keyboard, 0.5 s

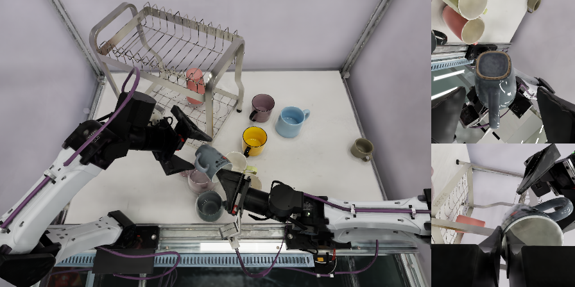R -6 603 250, -93 8 36, -13 -99 -11, 5. L -59 546 290, 70 66 29, 51 -74 44, 90. Camera 848, -2 87 50, 100 2 0

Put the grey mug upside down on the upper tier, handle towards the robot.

R> x5 L> d12 f11 s2
